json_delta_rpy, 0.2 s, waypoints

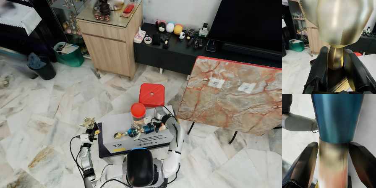R 299 -115 423, -27 7 -96, 96 13 -26, 45. L 297 316 515, 99 -14 0, -14 -99 0, 25. Camera -111 0 1526, 54 -2 -84, -7 -100 -2

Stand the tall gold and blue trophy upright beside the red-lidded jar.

{"right": {"grip": 0.00}, "left": {"position": {"x": 0.2, "y": 0.0, "z": -0.1}, "grip": 0.00}}
